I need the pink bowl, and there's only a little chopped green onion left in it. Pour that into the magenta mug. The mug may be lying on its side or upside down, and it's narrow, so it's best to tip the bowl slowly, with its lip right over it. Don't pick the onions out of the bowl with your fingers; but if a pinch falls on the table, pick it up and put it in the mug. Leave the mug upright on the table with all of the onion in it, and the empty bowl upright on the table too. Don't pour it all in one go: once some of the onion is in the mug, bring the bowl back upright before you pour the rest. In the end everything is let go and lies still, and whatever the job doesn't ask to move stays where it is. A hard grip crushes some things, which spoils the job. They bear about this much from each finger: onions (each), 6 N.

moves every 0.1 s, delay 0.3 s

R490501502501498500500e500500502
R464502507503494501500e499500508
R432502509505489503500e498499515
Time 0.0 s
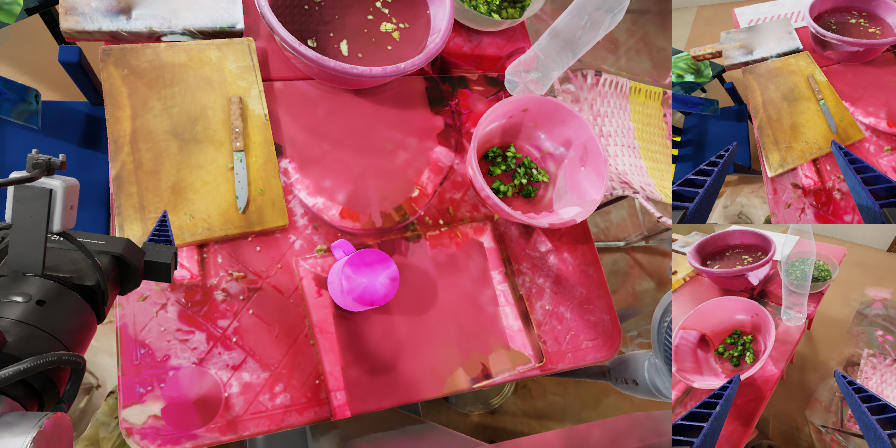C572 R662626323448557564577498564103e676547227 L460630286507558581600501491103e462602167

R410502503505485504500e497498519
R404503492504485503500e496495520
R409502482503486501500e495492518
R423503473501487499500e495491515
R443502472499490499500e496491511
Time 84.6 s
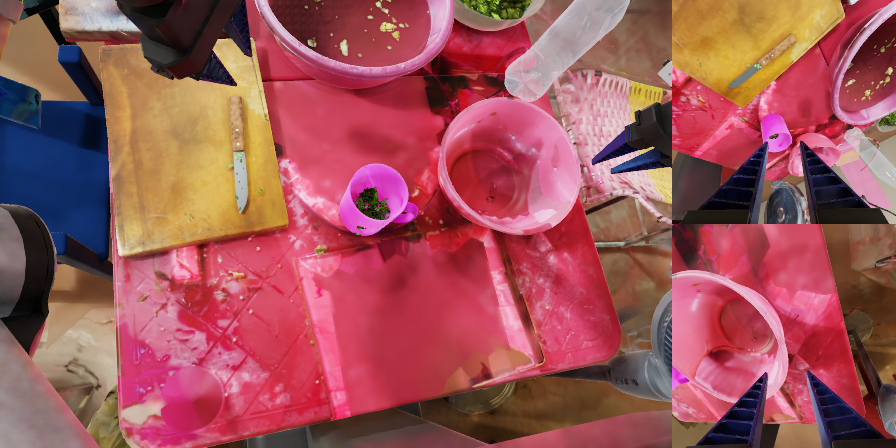C572 R633644318474596502595526484044e664552262 L492614323532594513539475589036e453568255

hold
hold
hold
hold
hold
hold
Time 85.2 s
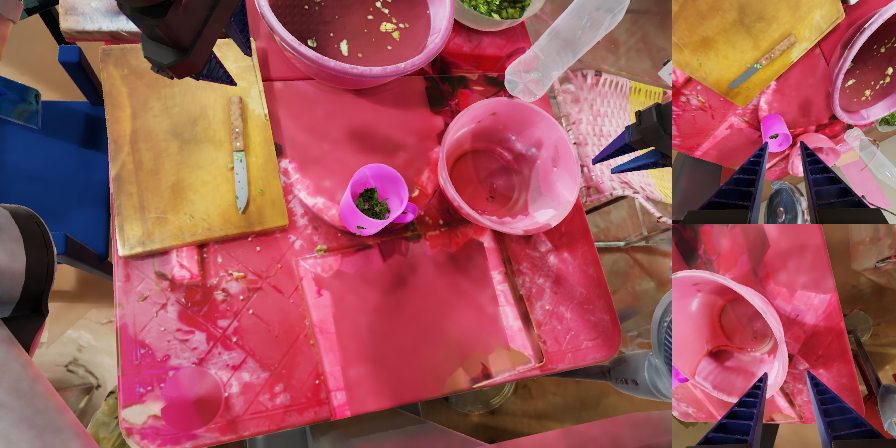C572 R633644318474596501595526484044e664552262 L492614323532594513539475589036e453568255

hold
hold
hold
hold
hold
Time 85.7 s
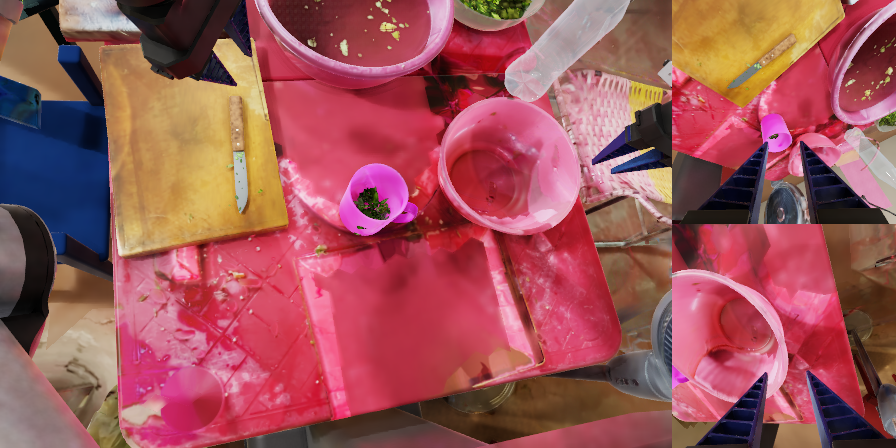C572 R633644318474596501595526484044e664552262 L492614323532594513539475589036e453568255

done
